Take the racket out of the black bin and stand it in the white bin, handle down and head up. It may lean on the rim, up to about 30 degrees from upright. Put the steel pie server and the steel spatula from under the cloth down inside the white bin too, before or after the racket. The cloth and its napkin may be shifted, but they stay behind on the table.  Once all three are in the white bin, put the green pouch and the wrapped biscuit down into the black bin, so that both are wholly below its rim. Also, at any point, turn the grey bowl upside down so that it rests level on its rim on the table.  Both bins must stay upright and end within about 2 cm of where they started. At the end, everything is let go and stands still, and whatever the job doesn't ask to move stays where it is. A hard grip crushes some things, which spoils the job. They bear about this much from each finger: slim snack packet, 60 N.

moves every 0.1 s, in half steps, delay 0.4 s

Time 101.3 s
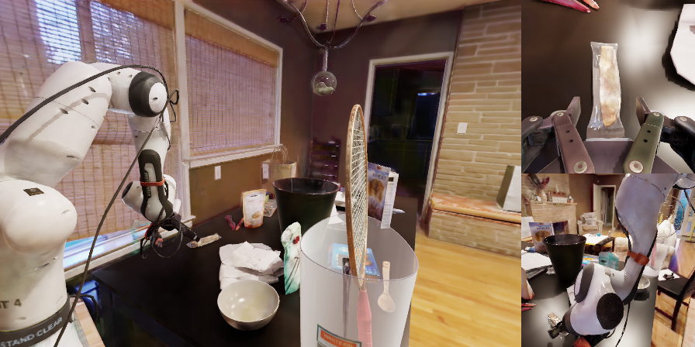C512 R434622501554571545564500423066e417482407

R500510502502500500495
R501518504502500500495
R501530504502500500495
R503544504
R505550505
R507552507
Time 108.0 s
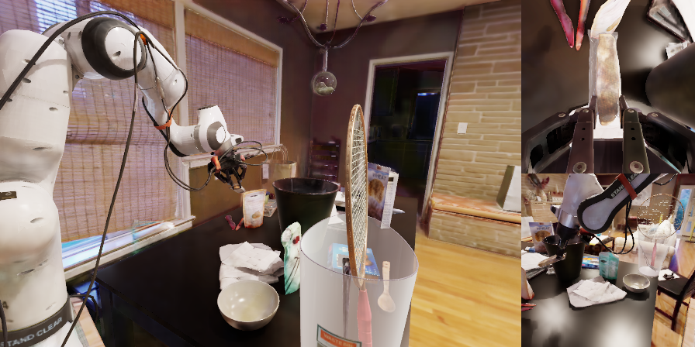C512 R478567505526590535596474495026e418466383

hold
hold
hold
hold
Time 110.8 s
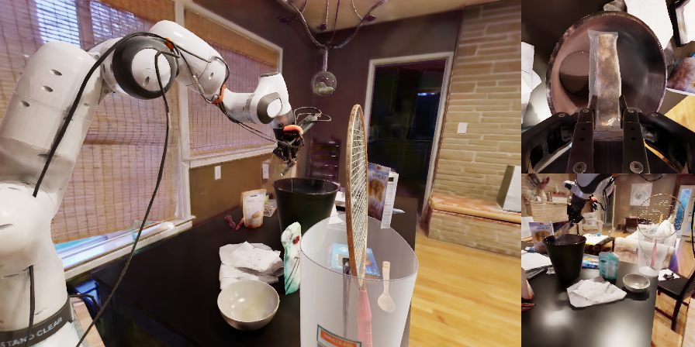C512 R535540497529588538572454552026e436475383

R553586533484470486490
R551592531484470486490
R540566527488478487490
R536568527488480487490
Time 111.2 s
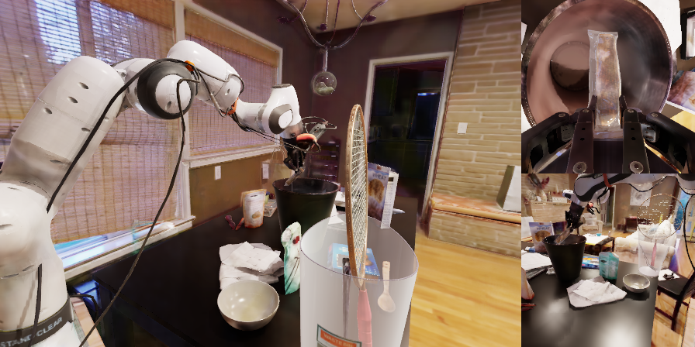C512 R542550500527589537560454566026e444484387

R530572528486478486490
R528584530482474484490
R524568527486480486490
R524576527486480486490
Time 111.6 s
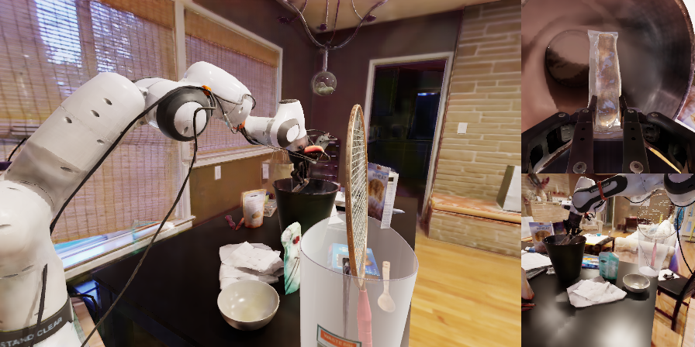C512 R547562502526590535548457576026e451493391

R524580527484478484490
R522582525484476484490
R520592528481476482490
R518598530481476482490
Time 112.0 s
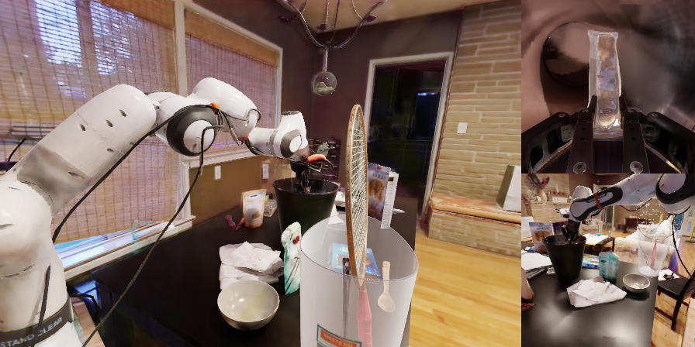C512 R549573505526591532537460584026e454500394

R516578526486482484490
R516570526488484485490
R518564526490486487490
R521556523492490487490
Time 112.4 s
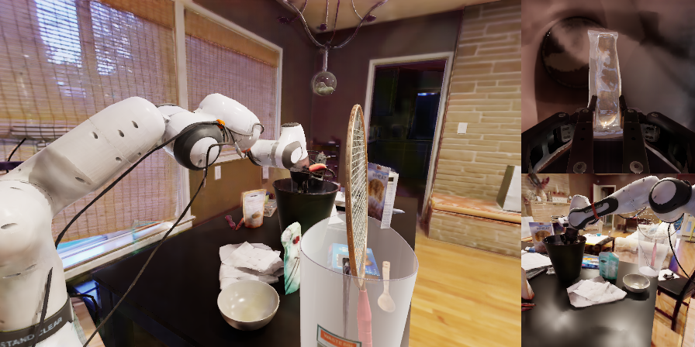C512 R550586507526592529523465591026e456509398

R523554523492494489490
R521538517494498489490
R516522516495498491490
R512512513495500491490
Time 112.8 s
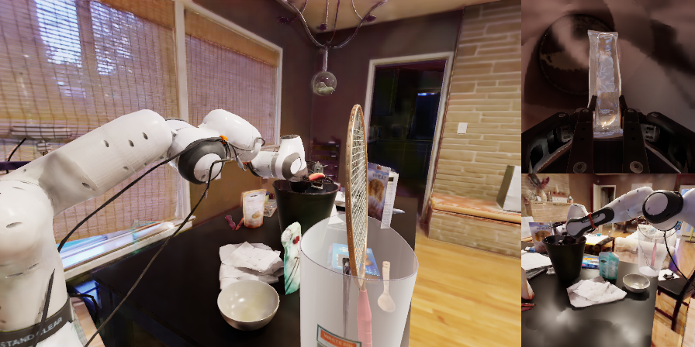C512 R551596510526592528515468594026e457518402

R511504509495500491490
R509504507495500491522
R507506505495500491522
R503508506495500493522
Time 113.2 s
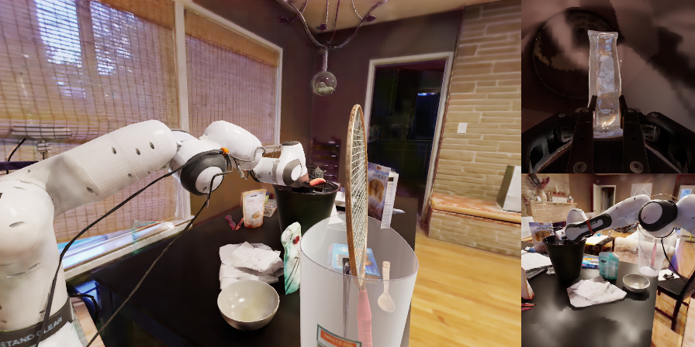C512 R552600511527592527514468594026e457523404

R501508504497500496514
R502504502500502498506
hold
R504500497
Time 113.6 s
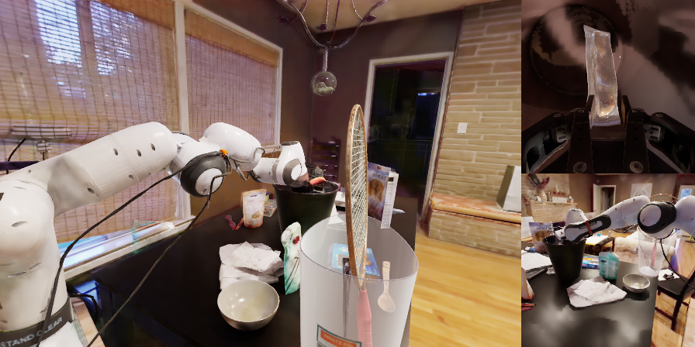C512 R553600512529592526512469594038e457525405

hold
hold
hold
hold
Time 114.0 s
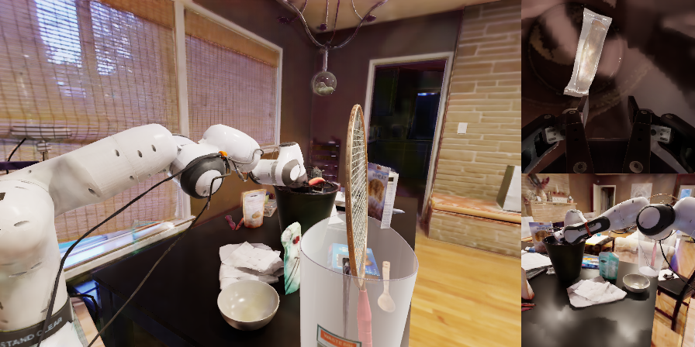C512 R553601512530592525511470595048e456526406

hold
R494484497502502502500
R489466493502504502500
R485438490506512503500
R480414487511518505500
R474394483517526508500
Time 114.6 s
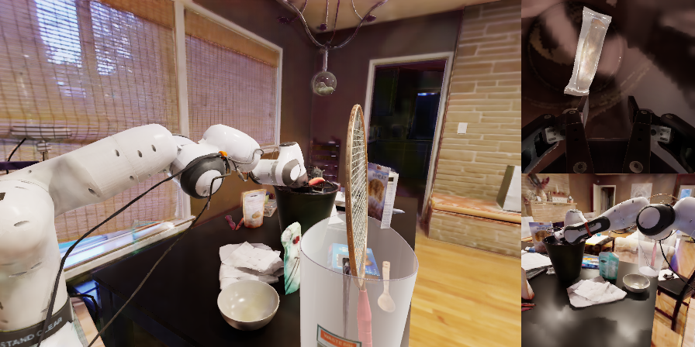C512 R553601512530592525512470595048e456525405

R469384478520534511500
R462384471524538513500
R453386466524540515500
R448392459526540517500
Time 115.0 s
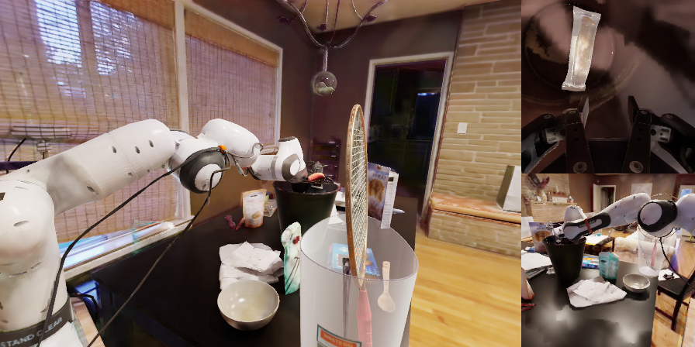C512 R554593513532591527519466592048e455521404

R445396451526542517500
R444402445526542517500
R443406439524540517500
R445418439522536515500
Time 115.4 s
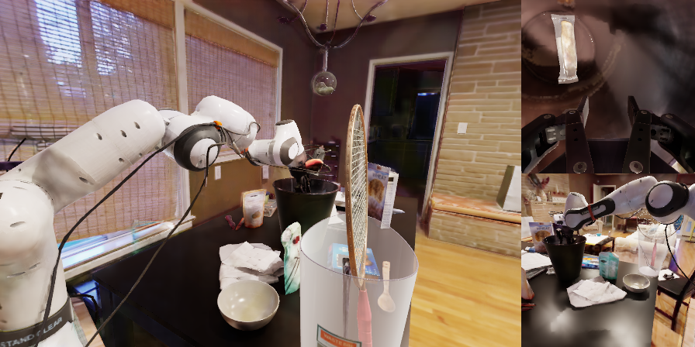C512 R552573512535588532540455580048e453506399

R448426440520532513500
R457454451513522510500
R465478462507512507500
R474496471505506505500
